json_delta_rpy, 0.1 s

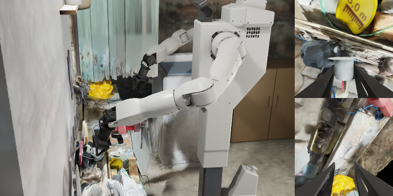R 464 -275 202, 40 9 -91, 76 53 39, 42. L 690 401 110, 36 -17 -92, -23 94 -26, 41. Base. Camera 565 1849 906, -8 -94 -34, -100 8 0

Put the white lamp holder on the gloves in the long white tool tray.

{"right": {"grip": 0.48}, "left": {"position": {"x": 0.1, "y": 0.2, "z": -2.6}, "grip": 0.00}}
